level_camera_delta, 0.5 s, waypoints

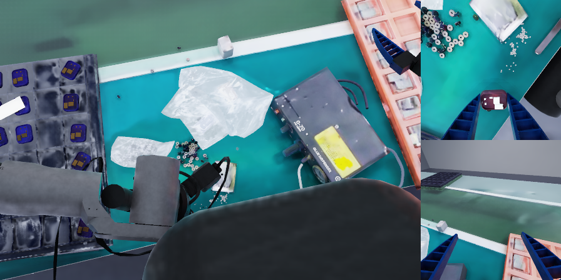R 357 656 388, -54 29 79, 83 2 56, 102. L -71 842 48, 5 100 1, 68 -2 -73, 39. Camera 880, 0 97 23, 100 0 0

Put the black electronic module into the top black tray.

L506452521515562478461
